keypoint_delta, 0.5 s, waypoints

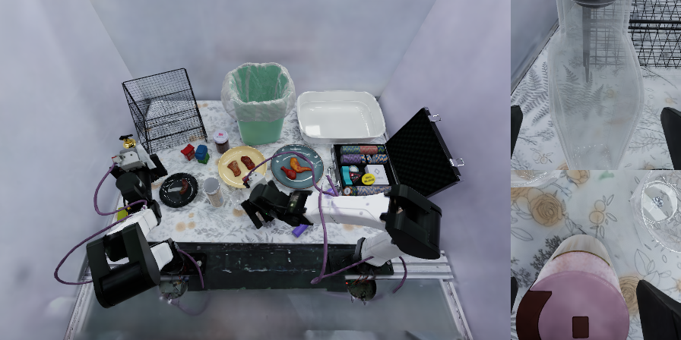R 11 780 291, -40 79 47, 76 -1 65, 80. L -412 704 438, -34 11 93, 94 -1 34, 92. Camera 848, -2 87 50, 100 2 0

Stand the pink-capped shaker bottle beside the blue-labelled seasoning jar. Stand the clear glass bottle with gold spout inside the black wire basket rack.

R499500502558499553440500450 L498491505424488473578486529
